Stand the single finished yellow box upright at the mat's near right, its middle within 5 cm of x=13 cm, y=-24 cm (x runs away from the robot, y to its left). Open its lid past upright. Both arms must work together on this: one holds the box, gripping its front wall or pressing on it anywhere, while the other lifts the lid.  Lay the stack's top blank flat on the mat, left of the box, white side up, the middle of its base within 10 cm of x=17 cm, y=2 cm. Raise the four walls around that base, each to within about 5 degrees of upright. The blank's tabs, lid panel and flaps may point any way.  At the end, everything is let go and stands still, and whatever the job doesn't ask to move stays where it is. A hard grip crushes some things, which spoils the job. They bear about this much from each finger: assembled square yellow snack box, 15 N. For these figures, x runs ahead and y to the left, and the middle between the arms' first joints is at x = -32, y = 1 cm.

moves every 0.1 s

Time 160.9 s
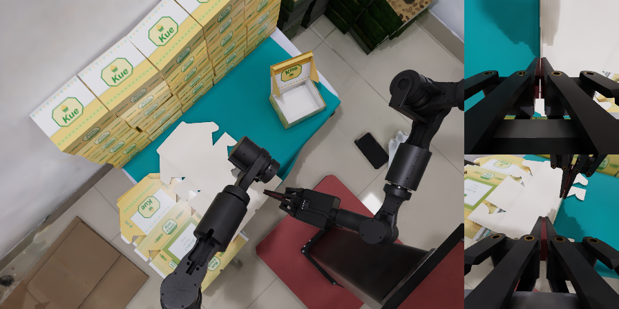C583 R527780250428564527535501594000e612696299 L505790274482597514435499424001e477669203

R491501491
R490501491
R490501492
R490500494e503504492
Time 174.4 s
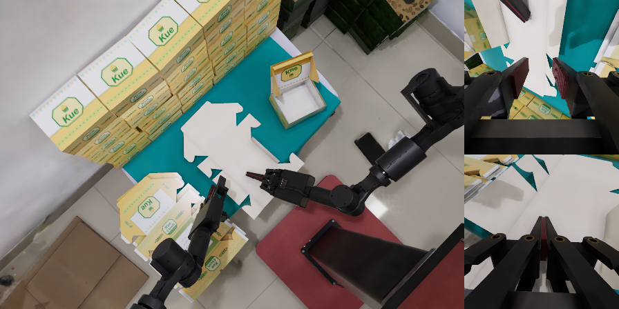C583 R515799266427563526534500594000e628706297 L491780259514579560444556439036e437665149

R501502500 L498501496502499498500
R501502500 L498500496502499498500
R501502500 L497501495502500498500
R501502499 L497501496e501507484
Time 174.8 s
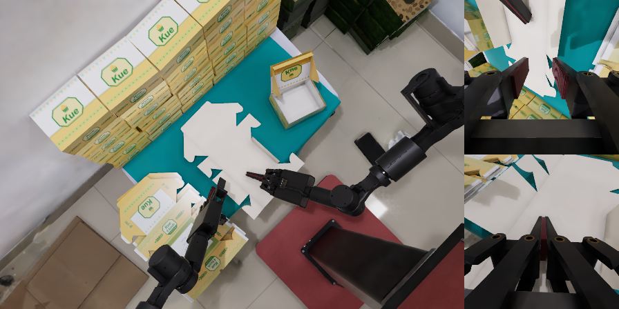C583 R515799266427563526534500594000e628706297 L490780257516576563445560442036e437666145

R501502499 L497501496502500499500e502508483
R501502500 L497500497502498498500
R501502500 L499501496502500499500
R501502500 L499501497502500499500
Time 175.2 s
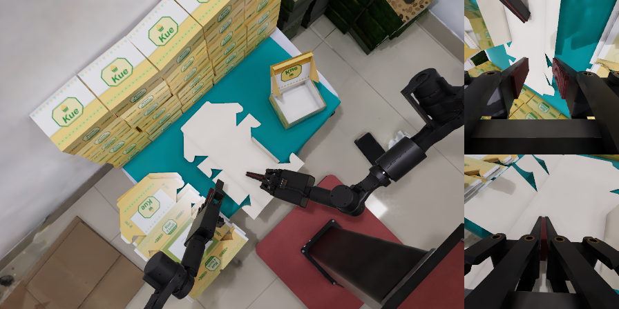C583 R515799266427563526534500594000e628706297 L490780256517574565446562443036e438668140

R501502499 L498501497
R501502499 L498500497501500499500
R501502500 L499500498
R501502500 L499500498501500499500e503506489
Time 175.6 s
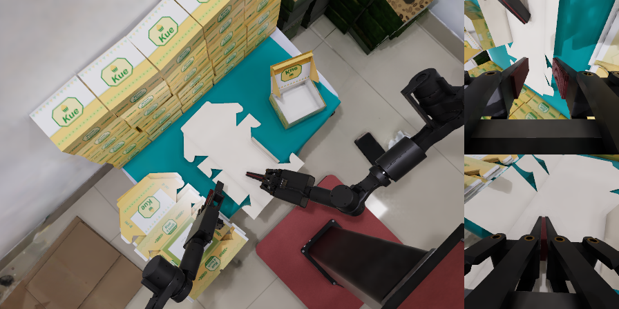C583 R515799266427563526534500594000e628706297 L489780255518573566446564444036e438669137

R501502500 L499500498502500498500e503507488
R501502499 L498501498501498497500
R501502499 L499501497
R501502500 L499500498501500499500
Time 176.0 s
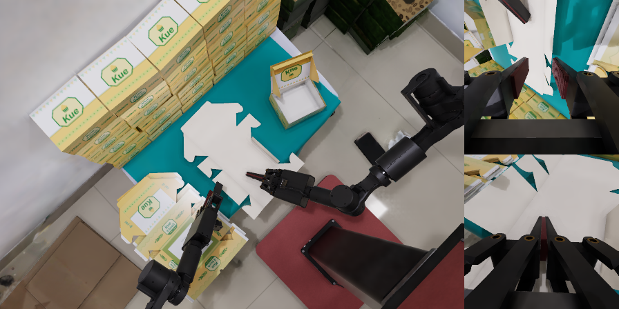C583 R515799266427563526534500594000e628706297 L489780254519571568448566445036e439670134

R501502500 L499500498
R501502499 L498501497501499499500e503505490
R501502499 L499500498e503505491
hold
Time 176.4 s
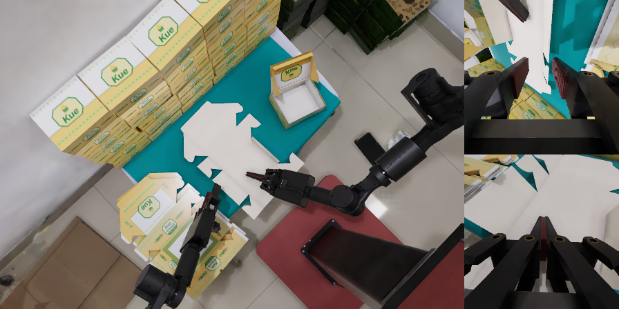C583 R515799266427563526534500594000e628706297 L487781253519570568449567446036e440671131

R501502500
R501502500
R501502500
R501502500
hold
R501502499
R501502499
hold
R501502500
R501502500
R501502500
R501502500 L501506502
R501502500 L503511504501500500500
R501502500 L504513505
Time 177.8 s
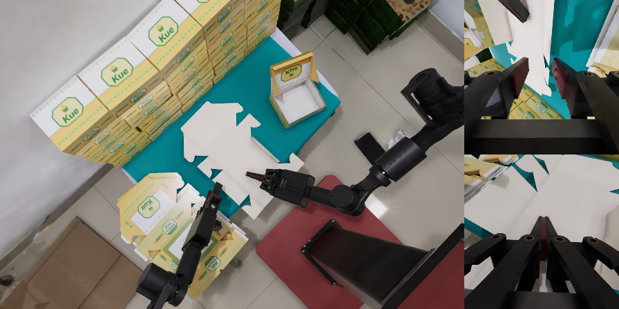C583 R515799266427563526534500594000e628706297 L488783255519570569450567446036e441673132

R501502499 L505514504
R501502500 L505513505501501499500
R501502500 L505513505
R501502499 L503508503e506509501
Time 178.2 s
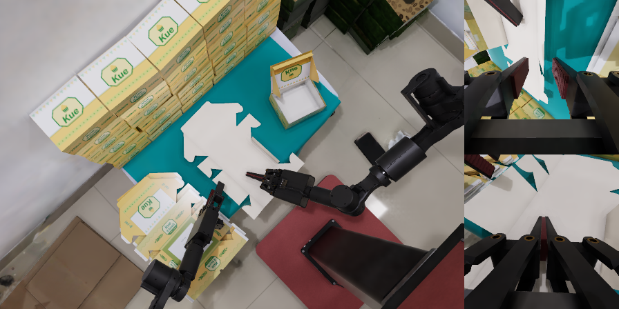C583 R515799266427563526534500594000e628706297 L490788256520569569449568447036e443677134

L503508503e507510500
L505511504
R501502500 L506513505
R501502500 L504508503
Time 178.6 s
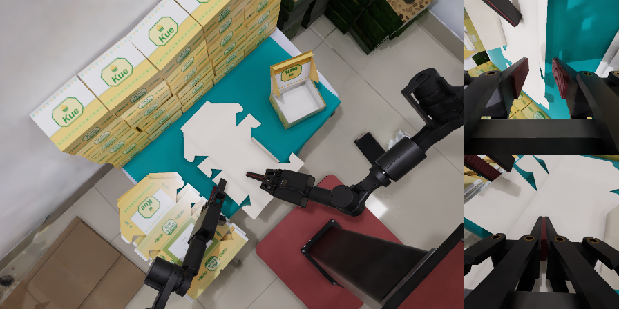C583 R515799266427563526534500594000e628706297 L492792258520569569451568447036e446681136

R501502500 L504502504
R501502500 L505500506
R501502500 L506500507
R501502499 L507500507
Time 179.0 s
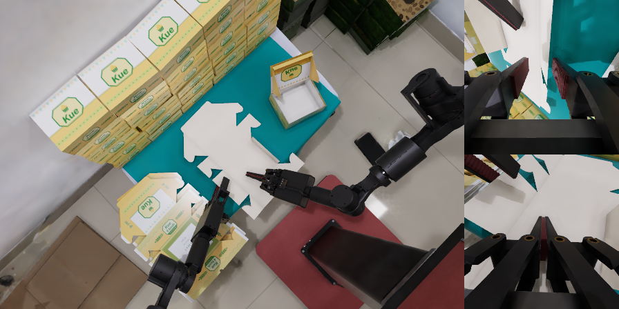C583 R515799266427563526534500594000e628706297 L494793260521569569451569446036e447683137

R501502499 L505496505
R501502500 L503492503
R501502500 L503494503
R501502499 L504498504
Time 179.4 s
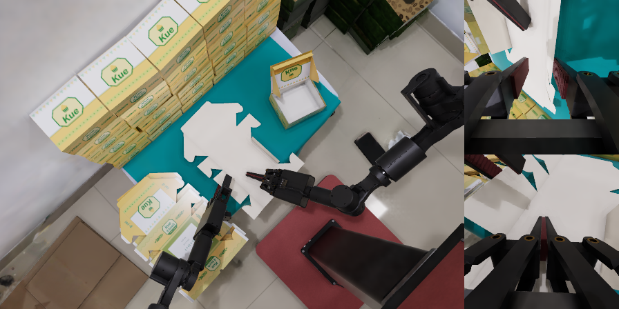C583 R515799266427563526534500594000e628706297 L496791261521569569451569447036e447684137

R501497499 L504503505
R501493500 L506505506
R501495500 L503505502500500500493
L500504499500500500493
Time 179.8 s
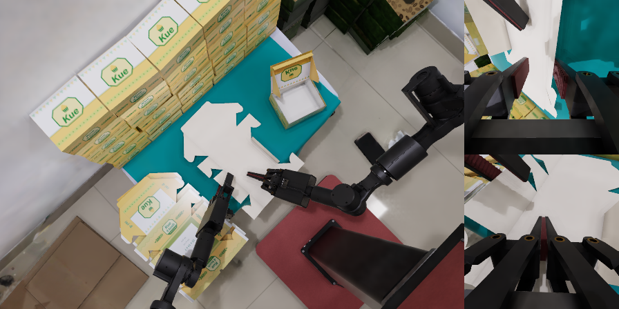C583 R516798266427564526535501594000e629706298 L497792263520569569451569446032e449685138

L497504497500500500485
L497503497500500500490
L497504497500500500484
L497504497500500501491
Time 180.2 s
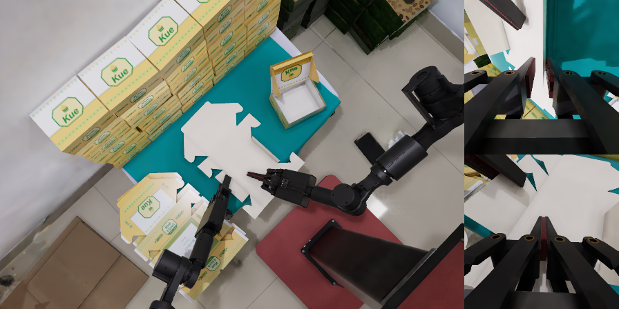C583 R516798266427564526535501594000e629706299 L496793262521569570450569447012e449685138

L497504497500500501484
L498503497500500500491
L498502498
hold
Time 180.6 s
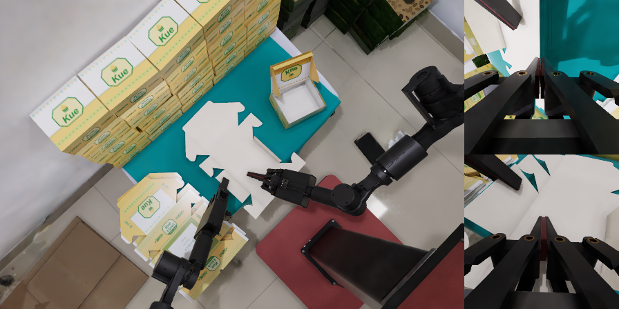C583 R516798266427564526535501594000e629706299 L496794261520569570450569447001e449685138

L501499501496500504500
L502498503491500508500
L504496504489500510499
L504496504489500510499e511511519
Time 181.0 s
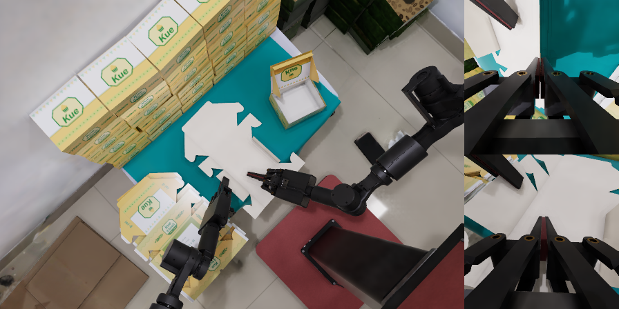C583 R516798266427564526535501594000e629706299 L496793262512579560444555439001e451687143

L505496506490501510499e511510524
L505497505490500510499
L505496505490500510499
L505496506490501510499
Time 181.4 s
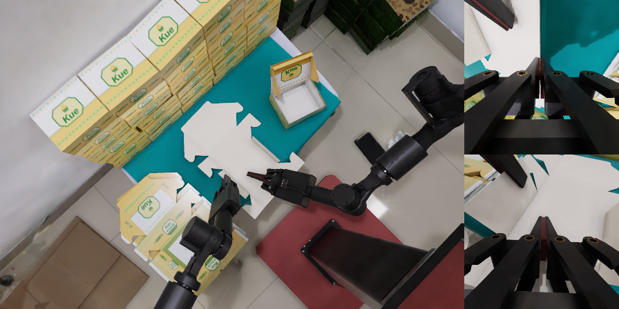C583 R516798266427564526535501594000e629706299 L497793263499588548437537431001e456690155

L505496507490501510499
L505497506490501510499
L506498506490501510499
L506497507490500510499e521490547
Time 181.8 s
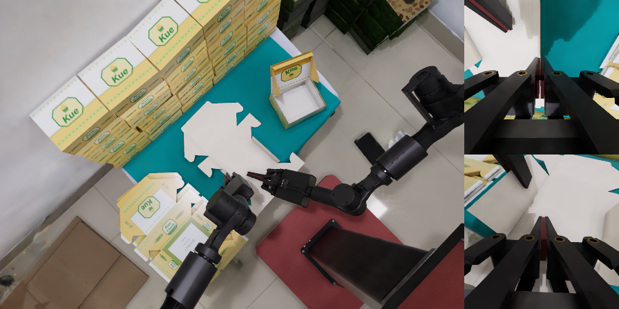C583 R516798266427564526535501594000e629706299 L498792265486593534433516428001e463689172

L506498506489500510499e525488548
L504498507490501510499
L504498506495501506499
L503499503
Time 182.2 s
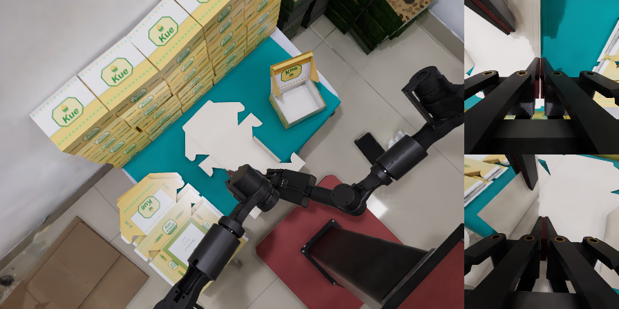C583 R516798266427564526535501594000e629706299 L500792267476594523431501427001e472686186

L500500501500500500514
L499500500500500500509
L499500500500500500507
hold
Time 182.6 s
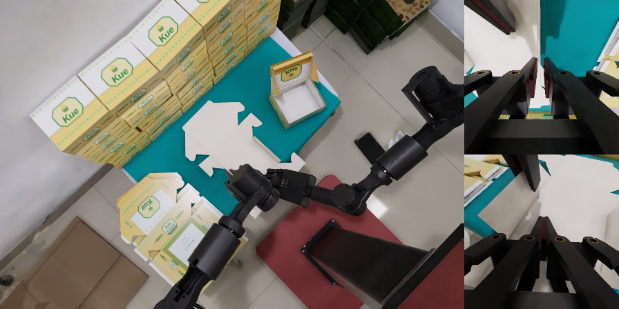C583 R516798266427564526535501594000e629706299 L500792267476594523432501427010e472686186

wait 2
L500500500500500500509
L500500500500500500509
L500500500500500500507
hold
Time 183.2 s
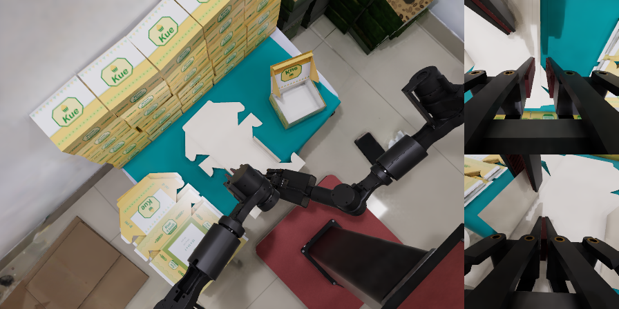C583 R516798266427564526535501594000e629706299 L500792267476594523432501427017e472686186

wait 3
L500500500500500500511
L500500499500500500511
L500500500500500500508
hold
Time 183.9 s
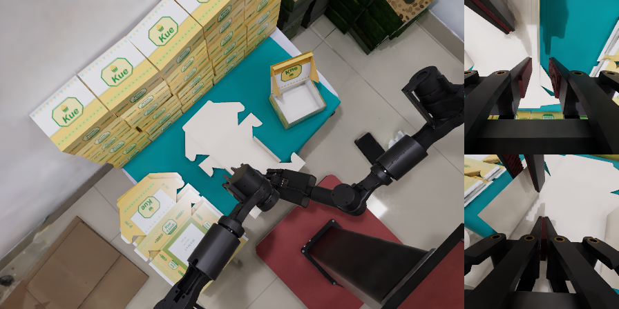C583 R516798266427564526535501594000e629706299 L499792267476594523432501427026e472686186

hold
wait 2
L501494498500500500512
L502488497500500500512
L502486498500500500509
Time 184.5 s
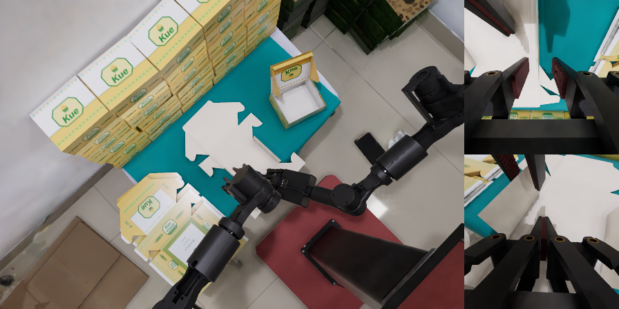C583 R516798266427564526535501594000e629706299 L500790265476594523431500427036e471685186

L502486498
L502486498
L502486498
L501490499
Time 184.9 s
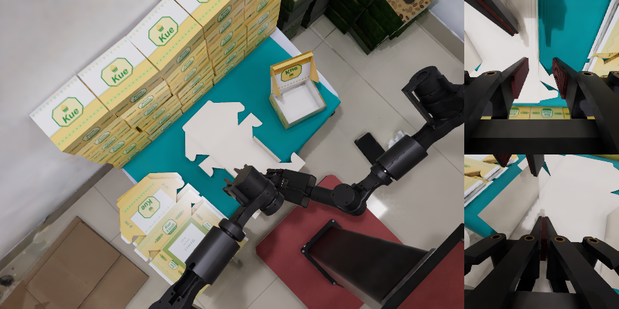C583 R516798266427564526535501594000e629706299 L501784264476594523432500427036e469684186

R500501500 L495492501502500499500
R500502500 L490493503504499498500
R500502499 L487493503504499498500
R500502500 L487493503504500498500
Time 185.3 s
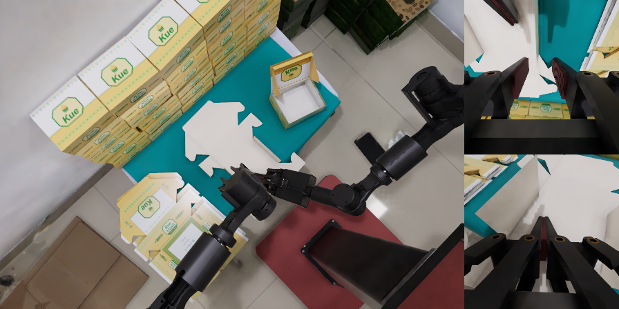C583 R516798266428564526535501594000e629706298 L498781266478594527432506427036e465683182

R500502500 L487493503505499498500
L491496502503499499500
R499501500 L491499502503500498500
R499502500 L489499504504500497500
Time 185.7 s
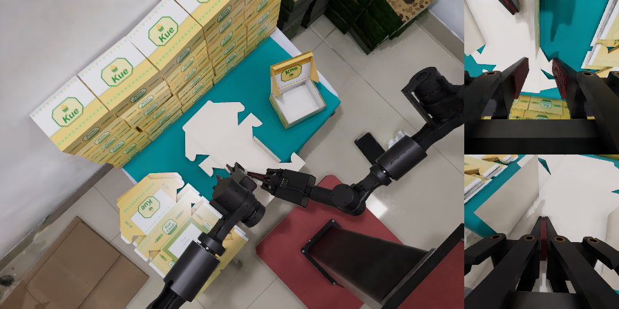C583 R516799266427563526534500594000e629706298 L494779267481593533433512427036e460682177

R500502500 L486499504505499498500
R500502500 L484500504505499498500
R500502500 L485500504505499497500
R500503500 L486500504505499498500
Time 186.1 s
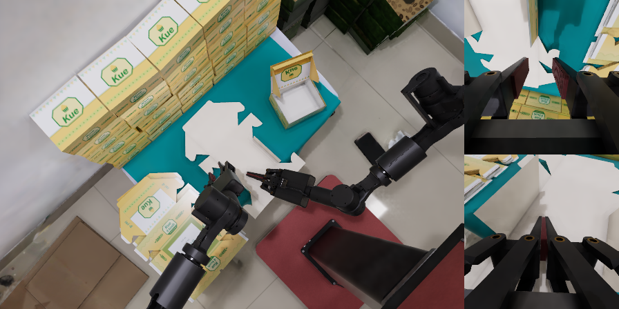C583 R515799266427563526534500594000e628706298 L488779269484591539434520427036e455682170

R500502500 L487500503505499498500
L486501503506499497500e487495482
R501502499 L485502504507499496500e486495480
R501502499 L484502504507499497500
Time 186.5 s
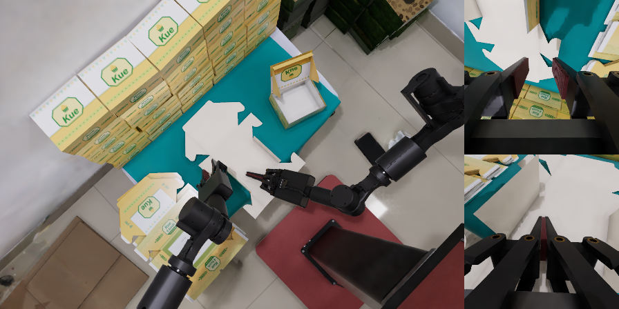C583 R515799266427563526534500594000e628706297 L483779271488587548436530429036e451681163

R501502499 L486501502506499497500
L487501503506499497500
L486502504506499497500
L485502504507499497500
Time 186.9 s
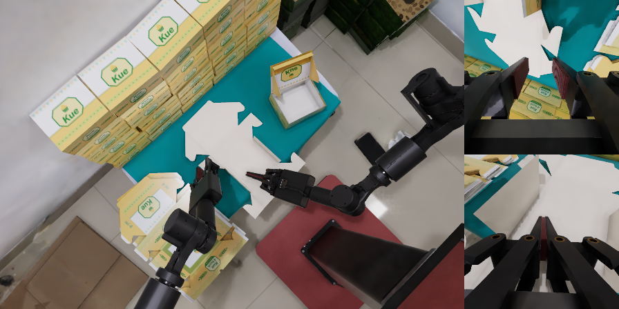C583 R515799266427563526534500594000e628706297 L478779273491583556438540432036e448681156

L484502503507499496500
L486502502505499497500
L486501502505499497500
L488501503506499497500
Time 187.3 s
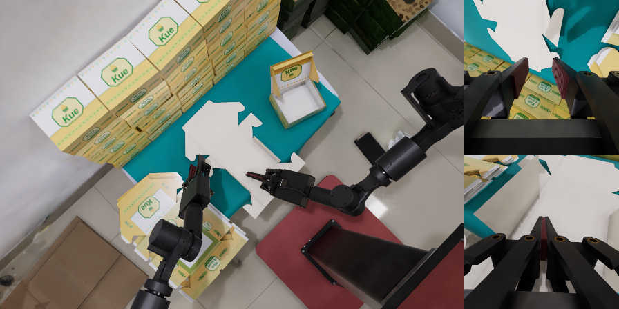C583 R515799266427563526534500594000e628706297 L473779275495578563441549435036e446681149

L488502503506499497500
L489502503505499498500
L490501502504499498500
L492501502504499498500
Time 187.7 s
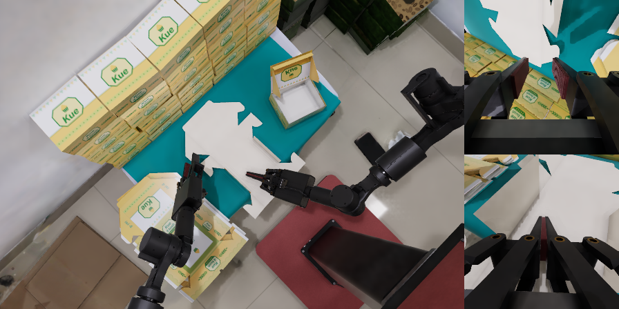C583 R515799266427563526534500594000e628706297 L469779277497573568444555438036e446681145

L493501501503499498500
L494501501503500498500
L493501502503500499500
L493501501503499499500
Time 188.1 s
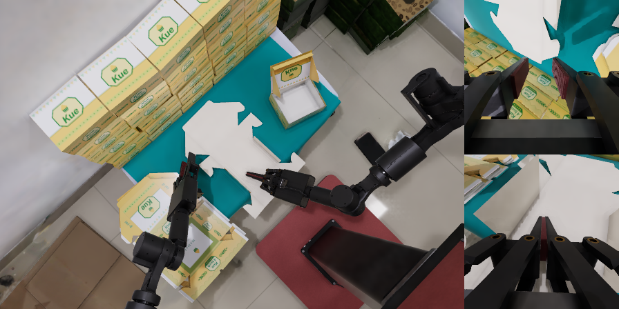C583 R515799266427563526534500594000e628706297 L466780278498570572446559441036e446682143

L495501501e504507492
L495501501502500499500
L497501501502499498500
L496501501502499499500
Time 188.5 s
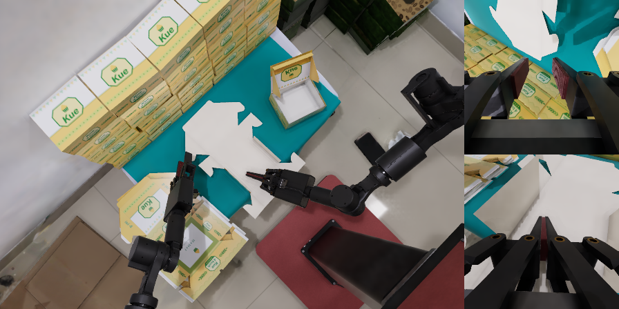C583 R515799266427563526534500594000e628706297 L464780278498568574446562442036e447683140

L497500501
L498501500501500499500
L497500501502500499500
L497501501e503505495
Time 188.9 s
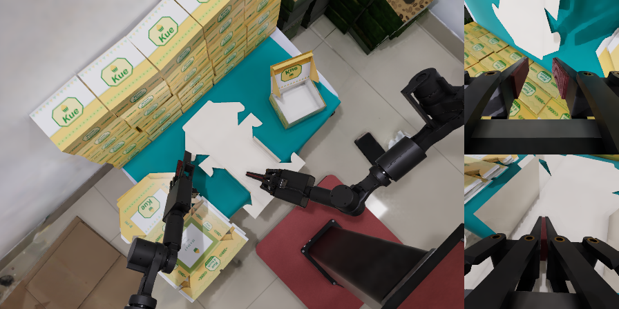C583 R515799266427563526534500594000e628706297 L463780279499566575447563444036e447683140

L497501501501500499500
hold
L498500500501500499500
L497500501
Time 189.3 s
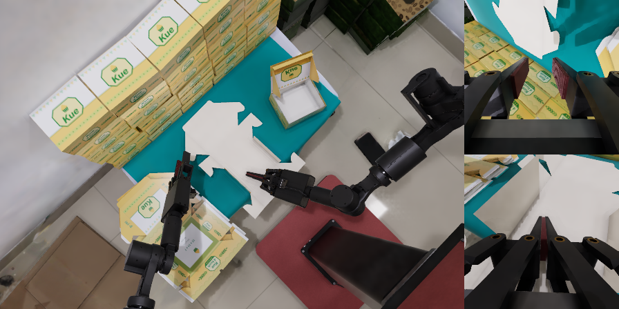C583 R515799266427563526534500594000e628706297 L463780278500565576449565444036e448684139

L497501500501500500500e503505496
L497500501502500500500e504505495
L498501501
L498502500501499499500
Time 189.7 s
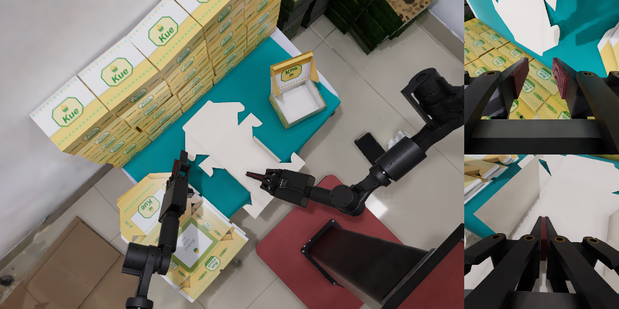C583 R515799266427563526534500594000e628706297 L461780279500563578448566446036e448685138

L498500501
hold
hold
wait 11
L501506500501500499500
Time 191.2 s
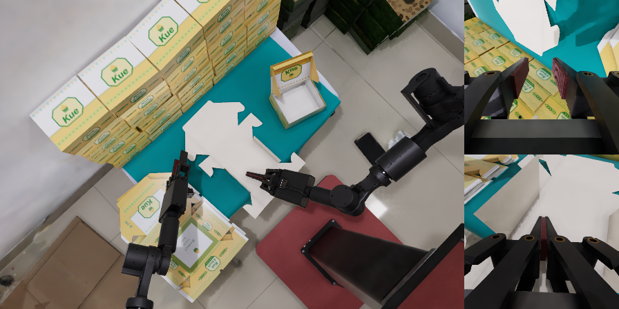C583 R515799266427563526534500594000e628706297 L461780279500563578449567446036e448685138

L501512501
L501515501501500499500
L502514502502500498500
L502515502
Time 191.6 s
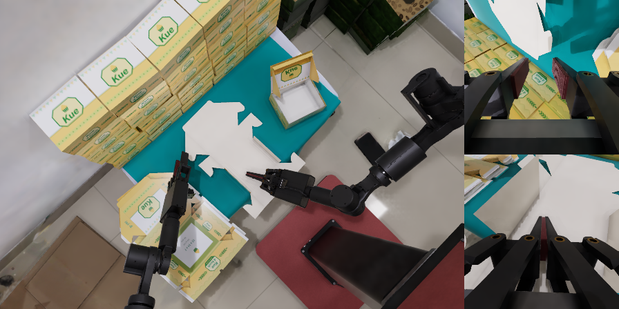C583 R515799266427563526534500594000e628706297 L461787279501561579451569447036e450687140

L502514502501500499500
L502511502
L502511502
L504512504
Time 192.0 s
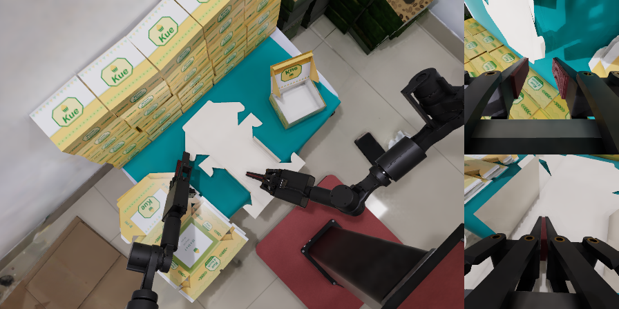C583 R515799266427563526534500594000e628706297 L462792280501561580452570448036e452688143

L505513504
L505513505501501499500
L503509503
L503503504
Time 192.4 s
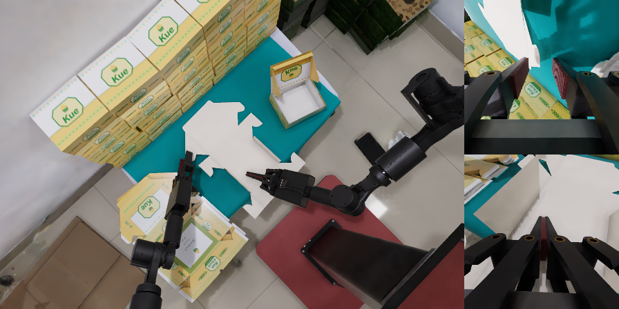C583 R515799266427563526534500594000e628706297 L463796282503560580452571449036e453690147

L506500507
L507499508
L507499508
L505495505
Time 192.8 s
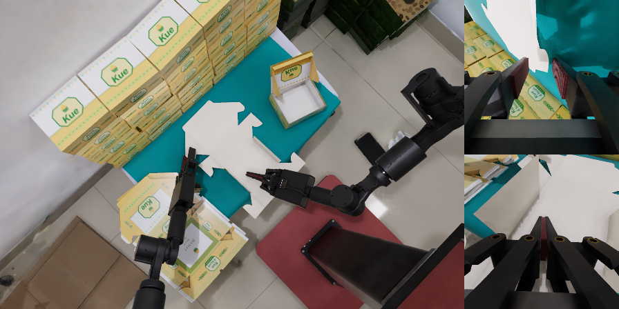C583 R515799266427563526534500594000e628706297 L466796284503560580452571449036e455691148

L505491504
L504490503
L503490503
L504493504
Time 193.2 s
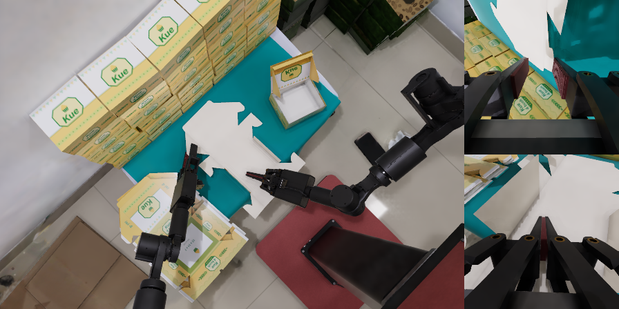C583 R515799266427563526534500594000e628706297 L467791287503559581452572449036e455691148

L505497505e506506498
L506501506e508508501
L507505506
L503506502500498499493
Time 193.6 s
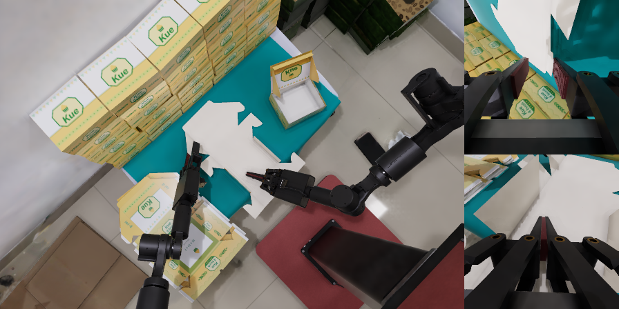C583 R515799266427563526534500594000e628706297 L469791289503559580452571449036e457693148

L499504499500500500493
L498504497500500500485e497496503
L496504497500500501491
L498504497500500500484
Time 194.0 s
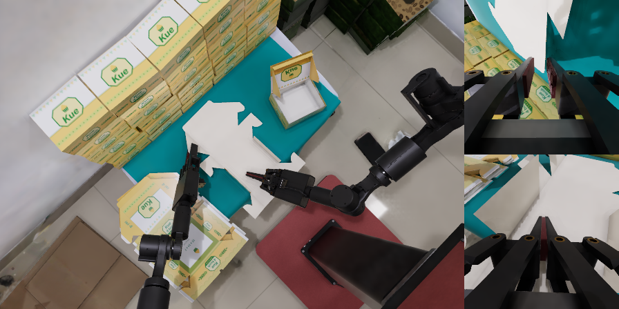C583 R515799266427563526534500594000e628706297 L469793288502559580452571449018e457693148

L498504497500500500490
L497504497500500500484
L497503497500500500492
L498502499
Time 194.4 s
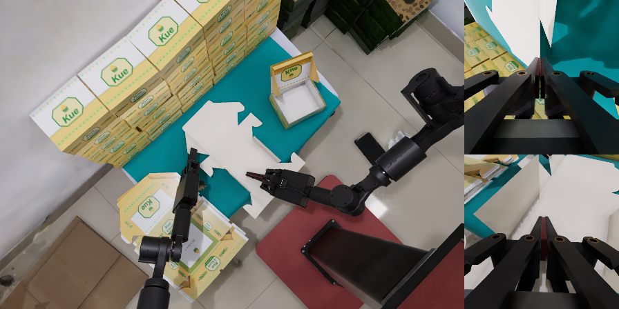C583 R515799266427563526534500594000e628706297 L469795286503559581452572449001e457693148

hold
L500494500
L500489499
L501488498
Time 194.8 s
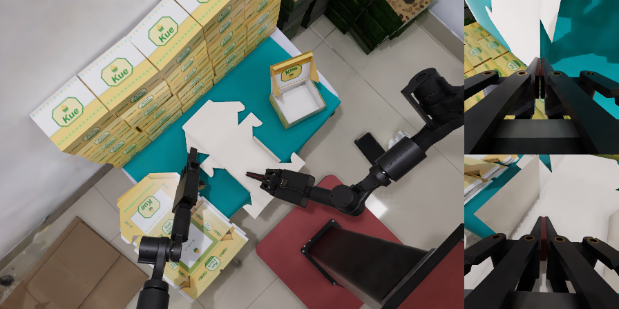C583 R515799266427563526534500594000e628706297 L469792286503560580452571449001e457693146

L501486498
R501502500 L502487497
L503488497e497499491
R501502500 L504488496e498499491
